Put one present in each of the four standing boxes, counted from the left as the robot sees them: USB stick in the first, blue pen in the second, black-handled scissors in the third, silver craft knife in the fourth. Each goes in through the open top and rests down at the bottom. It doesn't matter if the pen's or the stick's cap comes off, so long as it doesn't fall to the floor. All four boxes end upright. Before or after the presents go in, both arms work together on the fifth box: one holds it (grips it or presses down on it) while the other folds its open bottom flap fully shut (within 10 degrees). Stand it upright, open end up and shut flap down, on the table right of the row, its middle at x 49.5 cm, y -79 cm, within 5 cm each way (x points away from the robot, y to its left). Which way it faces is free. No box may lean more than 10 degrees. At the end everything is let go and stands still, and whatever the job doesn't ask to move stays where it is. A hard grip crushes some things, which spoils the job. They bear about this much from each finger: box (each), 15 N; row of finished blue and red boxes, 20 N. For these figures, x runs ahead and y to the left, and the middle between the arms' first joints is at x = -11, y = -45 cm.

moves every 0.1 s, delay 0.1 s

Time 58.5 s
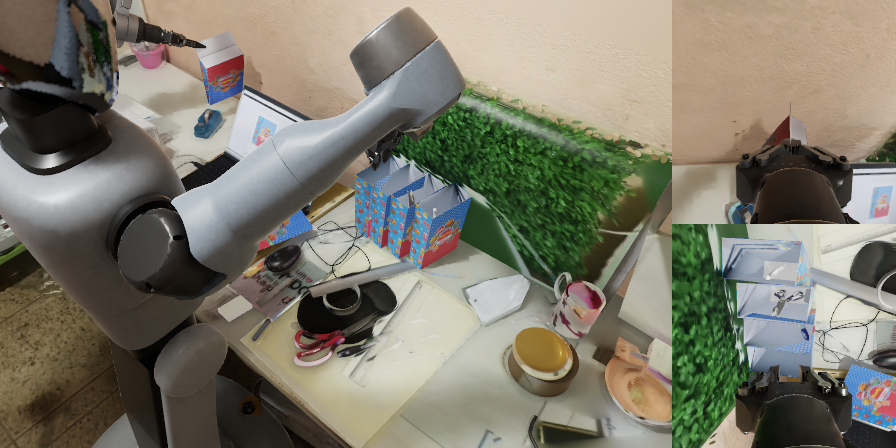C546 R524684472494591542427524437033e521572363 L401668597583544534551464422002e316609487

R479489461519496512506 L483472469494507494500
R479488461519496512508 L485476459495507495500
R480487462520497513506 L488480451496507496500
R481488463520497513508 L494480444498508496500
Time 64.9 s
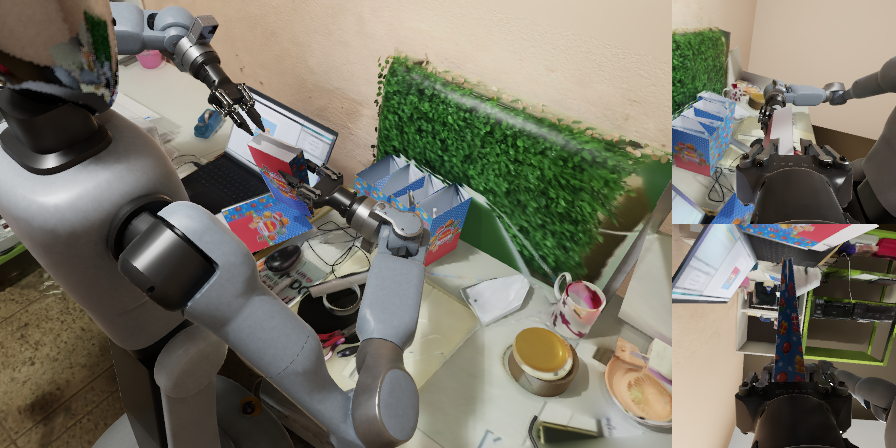C546 R472667457422486561438512423045e509676323 L458654464562545436438479425032e325607492

L496505493508500497500
L498504495507500497500
L499505497507500497500
L498505497507500497500
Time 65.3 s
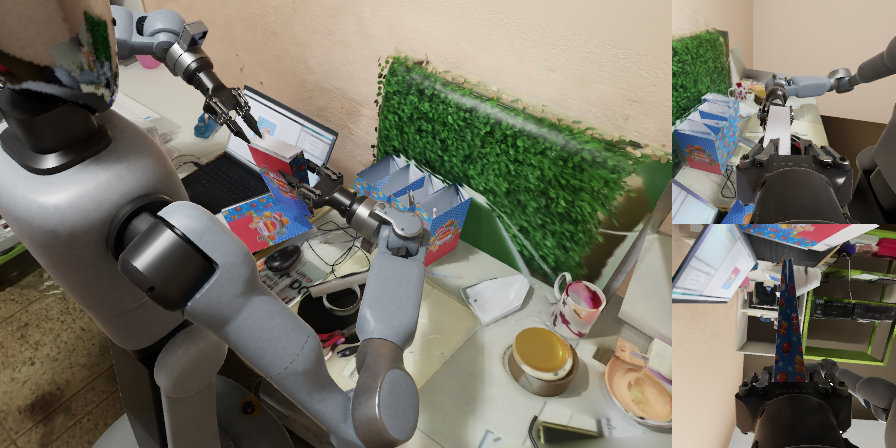C546 R472667457422486561438512423045e509676323 L457657462564549442438490423032e321609490

L499504498505500498500
L500503498
L501504500
L501504500
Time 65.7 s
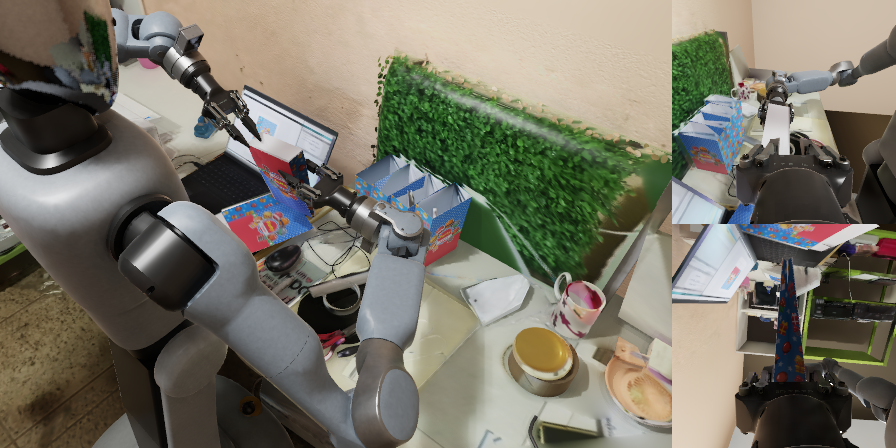C546 R472667457422486561438512423045e509676323 L457658461565550444437494422032e319610489

L500503500
hold
hold
hold
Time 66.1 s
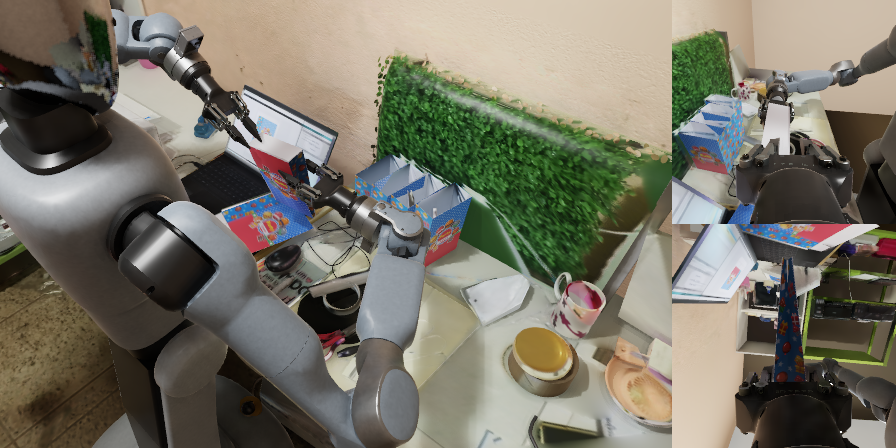C546 R472667457422486561438512423045e509676323 L457658462565551444437494422032e318610488

L492496505
L483491511
L474483520
L469478525
R509498494500501508500 L468476527
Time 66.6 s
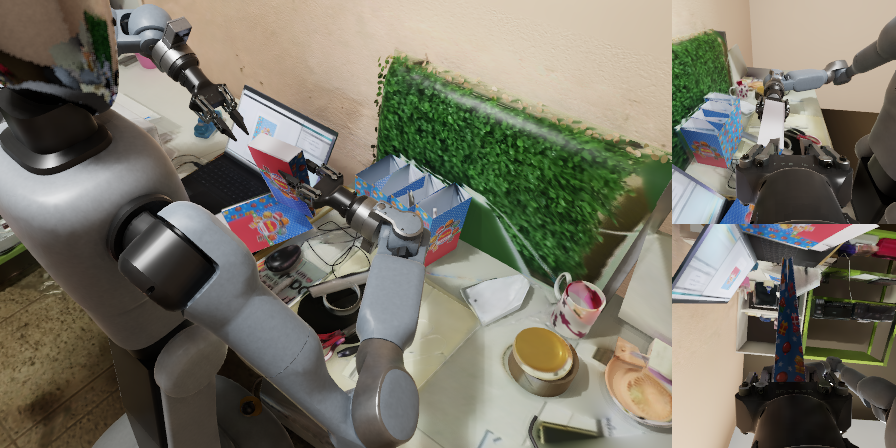C546 R472667457422486561438512423045e509676322 L447653467564551443437493423032e312613484

R519496489500502516500 L467477527
R530500483499504524500 L467477527
R537497480500506530500 L467477527
R539500478499506531500e483504480 L474481523
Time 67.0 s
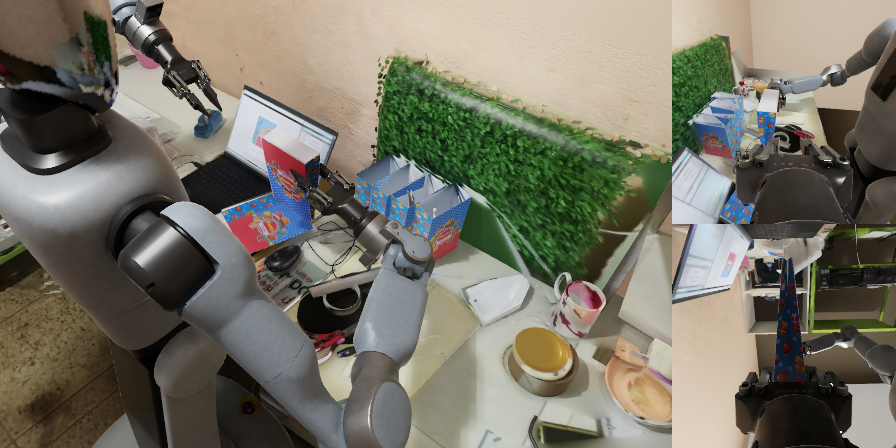C546 R483663450434461564434491426045e504678318 L432645476564551443436494423032e306618478

R538499478499505531500e485502481 L480485518
R538499477499505530500 L489491510
R538499477499505531500 L497495505
R537498477499505531500 L500498502
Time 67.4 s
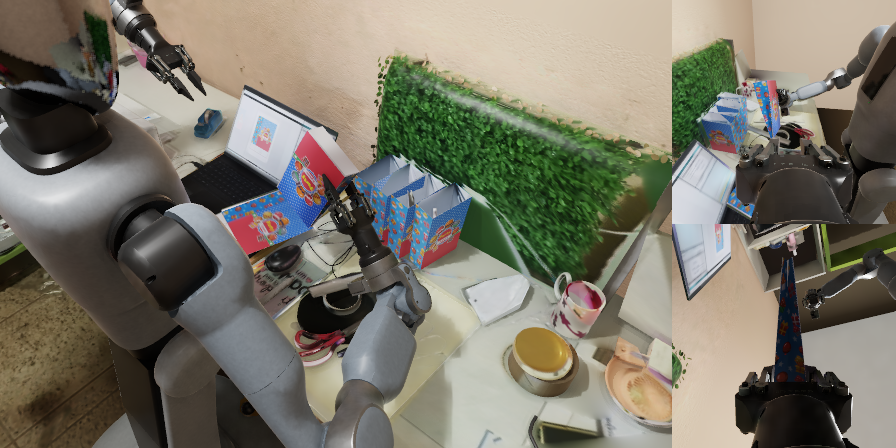C546 R501660441463437568439461431045e497679310 L427642481565551444437494422032e304620475

R536497477499504531500 L500498501
R534498479500504531500 L500498501
R533499481500504531500
R532503483501503532500
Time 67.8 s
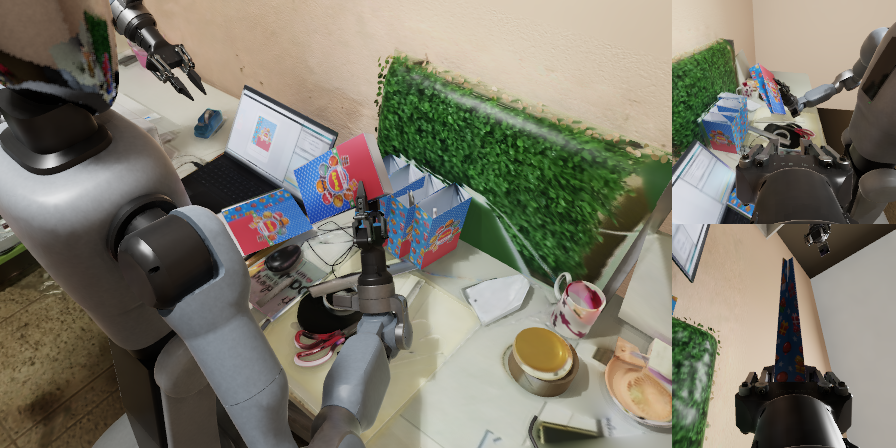C546 R517659432501428570459436435045e487680302 L427641481565551444437494422032e304620475

R532504485501502531500e472503485
R530508489501502531500e472504487
R530510490502502531500
R528514494502501531500
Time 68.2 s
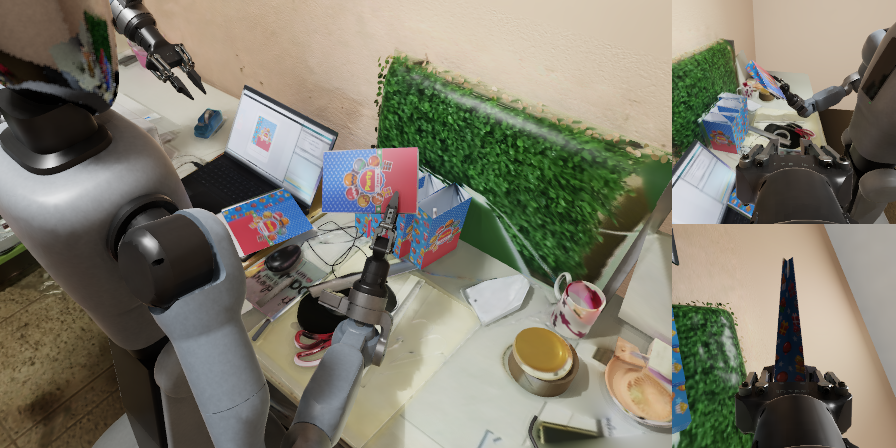C546 R532663427536436568490425435045e478680296 L427641481565551444437494422032e304620475

R527516497502501531500
R526519500503500531500
R525521503504500531500
R525525506504500530500
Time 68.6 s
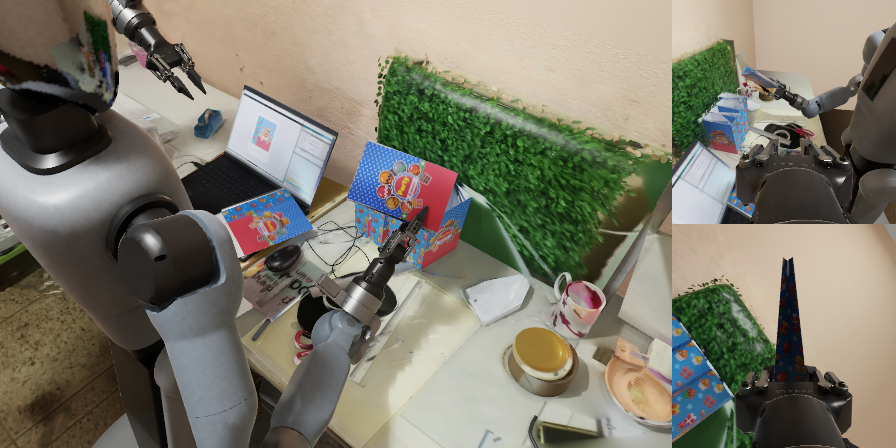C546 R545672427562458566524431432045e472681295 L427641481565551444437494422032e304620475

R524527508505499530500
R524530511505499530500
R525531513505500530500
R525532514505499530500e493515518
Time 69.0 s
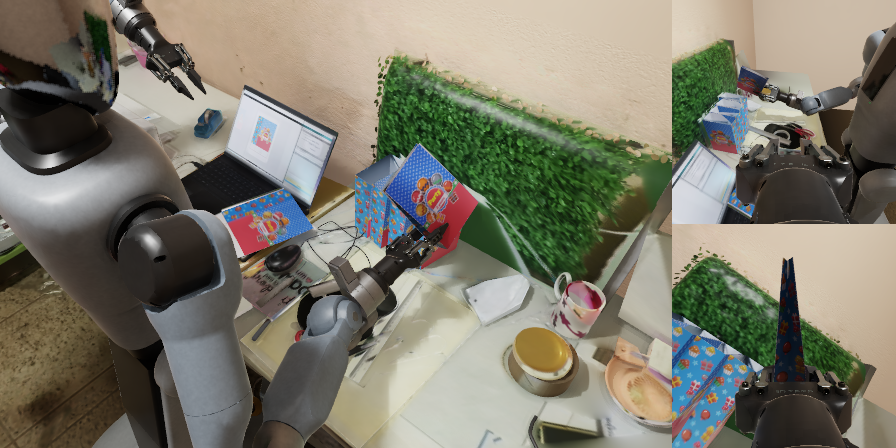C546 R556688431575486564552453429045e469685298 L427641481565551444437494422032e304620475

R525532514505499530500e496515520
R526532512505500529500
R525532513505500528500
R522535510504500523500
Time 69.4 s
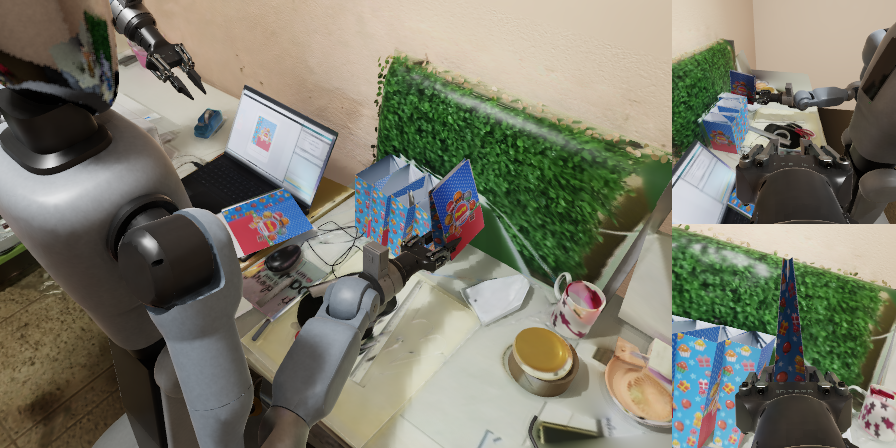C546 R566703437574516566568486428045e469690306 L427641481565551444437494422032e304620475

R518536508503500517500
R511542503501500510500
R506543501500500504500
R502538500
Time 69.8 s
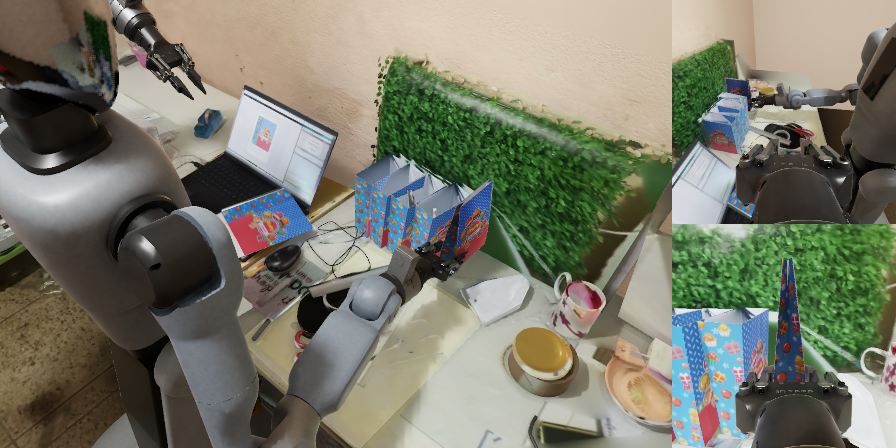C546 R570718439570525567569499428045e470693311 L427641481565551444437494422032e304620475

R501530499e492506508
R501514500e493505506
R500505499
R501498500
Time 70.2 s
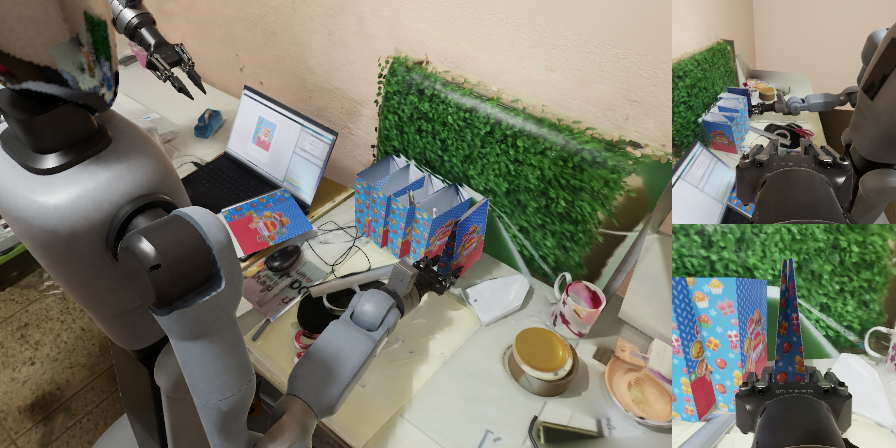C546 R570726439570526567569500428045e468695314 L427641481565551444437494422032e304620475

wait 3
R501502501
R501505501501501500500
R500507501
R499508501
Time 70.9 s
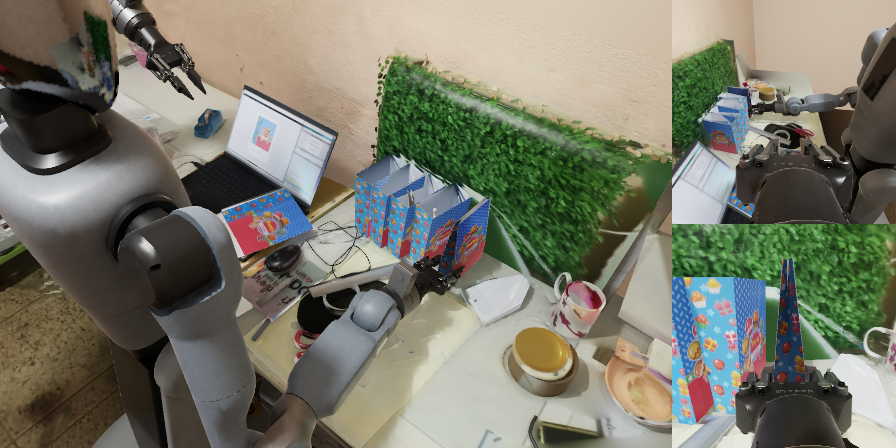C546 R571727439570526567569500427045e468695314 L427641481565551444437494422032e304620475

R500507500
R500508500
R500508500
R500507500
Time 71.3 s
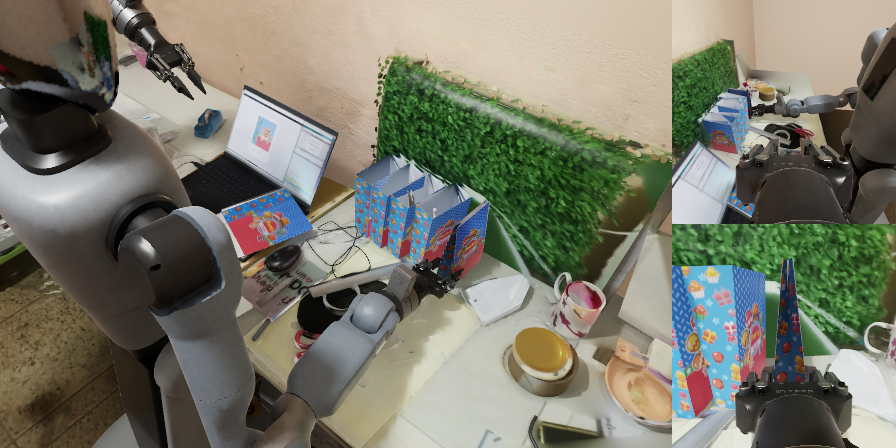C546 R571729439570526566569500427045e468696315 L427641481565551444437494422032e304620475

R499507500
R499508501
R499510500
R500500500500500500500
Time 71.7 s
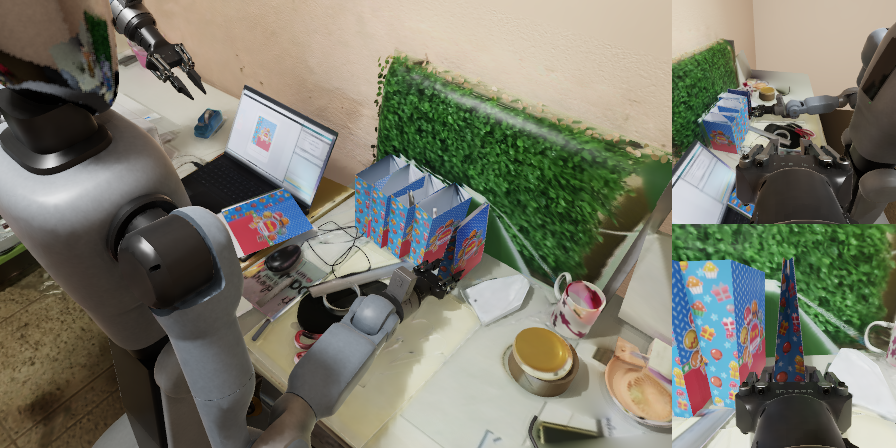C546 R571730439571524567569500427045e468696315 L427641481565551444437494422032e304620475

R500500500
hold
hold
R500502499500500500518
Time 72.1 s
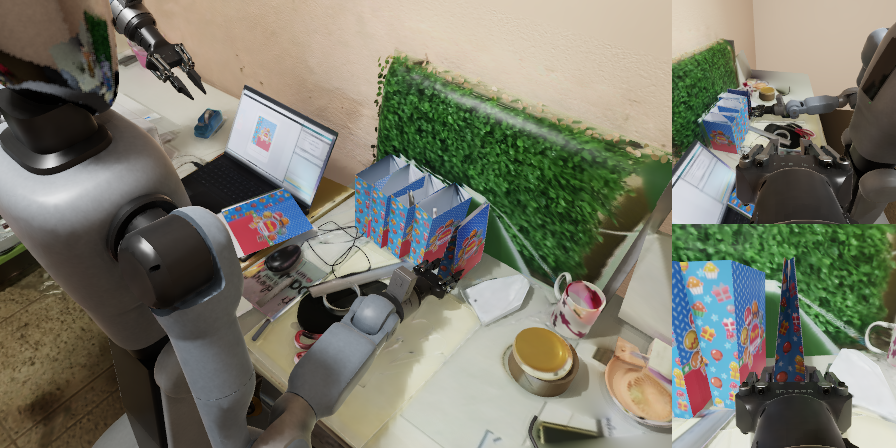C546 R571730439571524567569500427045e468696316 L427641481565551444437494422032e304620475

R500502499500500500518
R500502500500500500514
hold
hold
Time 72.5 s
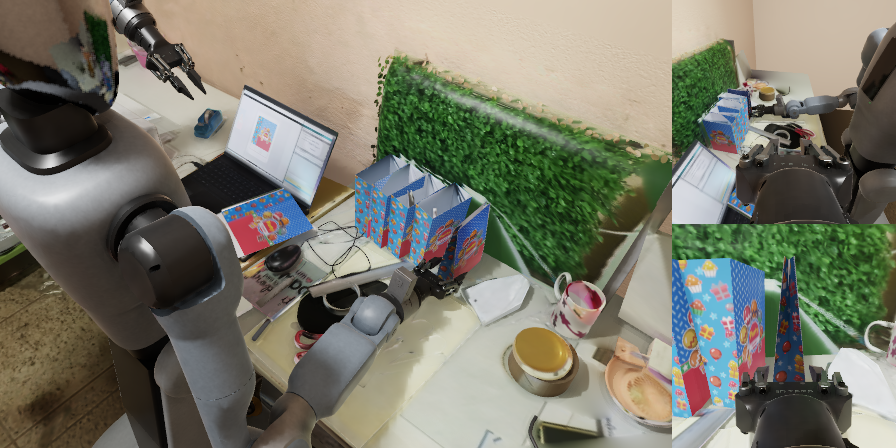C546 R571730439571524566568500427063e467696315 L427641481565551444437494422032e304620475

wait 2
R495498495
R490496491
R484494484
R481492480
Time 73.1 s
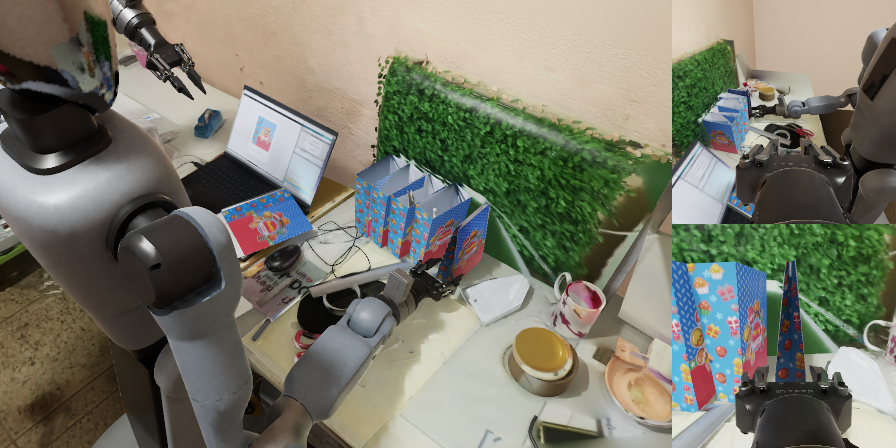C546 R567729435571524567569500427063e464694310 L427641481565551444437494422032e304620475

R478488478
R477486477
R476482477
R475480476
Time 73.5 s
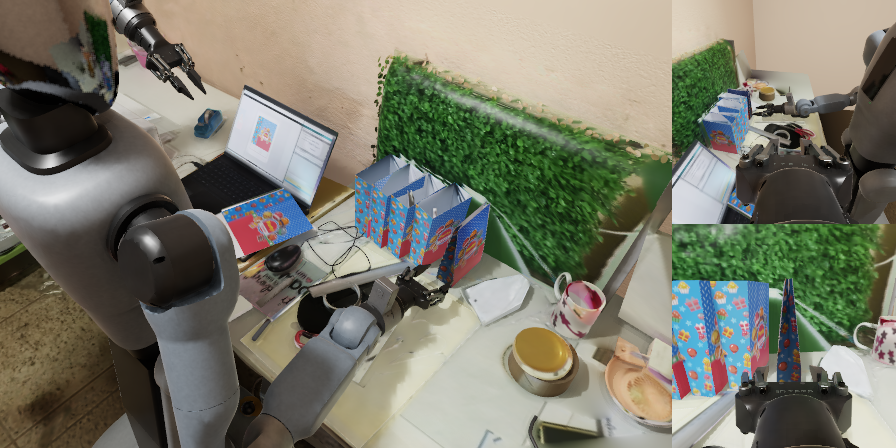C546 R558724427571524567569500427063e458690302 L427641481565551444437494422032e304620475

R479482480
R484486484e483489484
R492492492e489495493
R497497497
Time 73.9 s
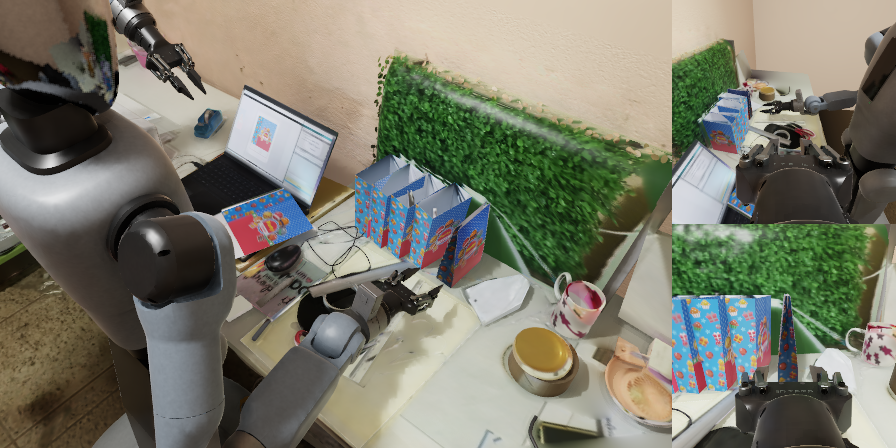C546 R552718421571524567569500427063e453686295 L427641481565551444437494422032e304620475

hold
hold
hold
hold
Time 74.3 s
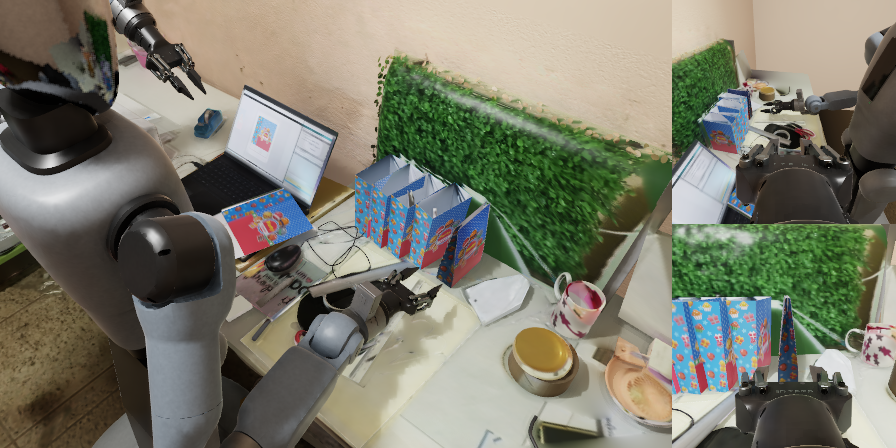C546 R552718421571524567569500427063e452685295 L427641481565551444437494422032e304620475

hold
hold
hold
hold
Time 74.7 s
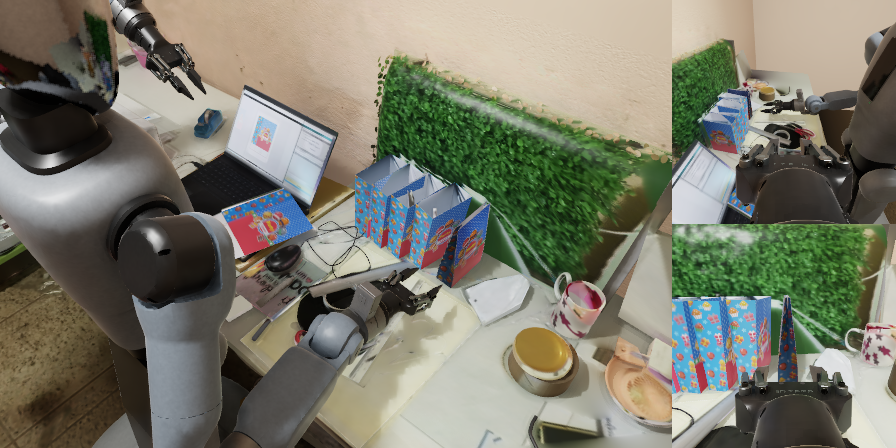C546 R552718421571524567569500427063e452685295 L427641481565551444437494422032e304620475

hold
hold
hold
hold
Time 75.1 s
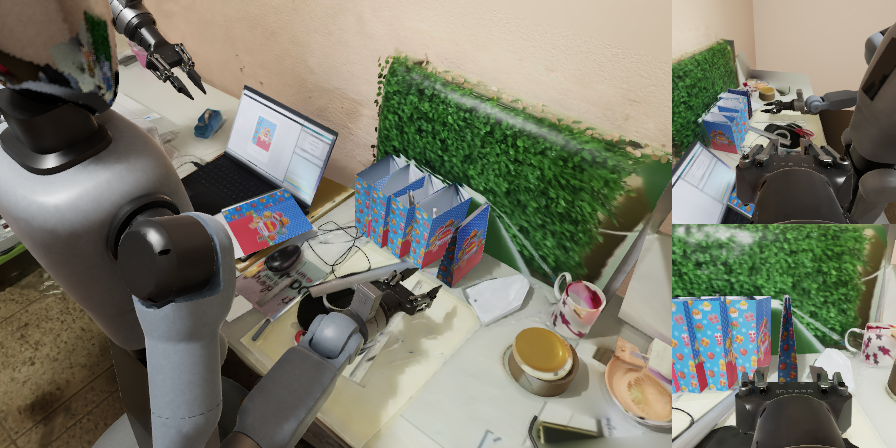C546 R552718421571524567569500427063e452685295 L427641481565551444437494422032e304620475

hold
hold
hold
hold
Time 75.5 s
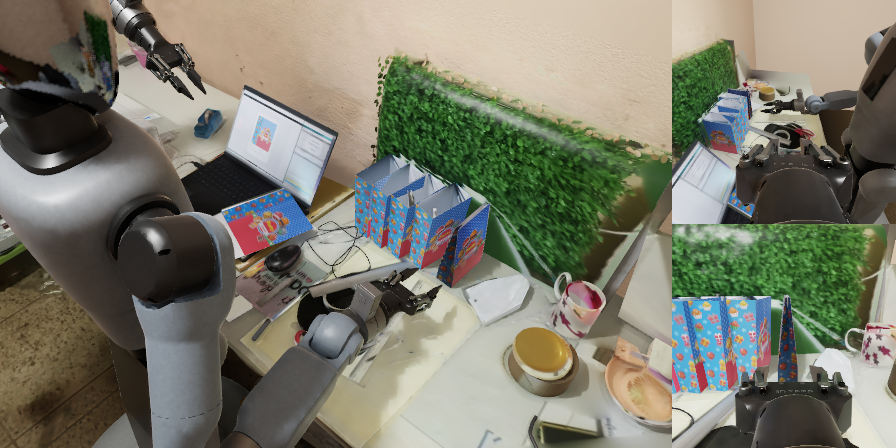C546 R552718421571524567569500427063e452685295 L427641481565551444437494422032e304620475

done
